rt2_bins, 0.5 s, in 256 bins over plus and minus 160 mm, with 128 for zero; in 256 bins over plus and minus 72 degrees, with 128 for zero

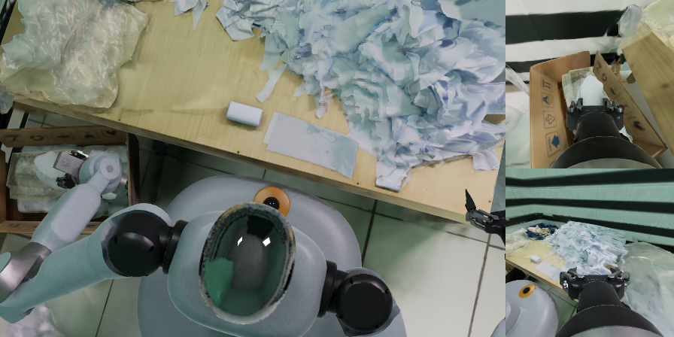R 305 -442 614, 75 33 -57, 40 -92 0, 102. L 155 568 202, 7 56 -82, 99 -10 1, 55. Camera -53 -19 2115, 17 5 -98, 26 -97 0

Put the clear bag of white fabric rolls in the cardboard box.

0 128 128 128 128 128 128 0 131 129 84 129 128 127 216
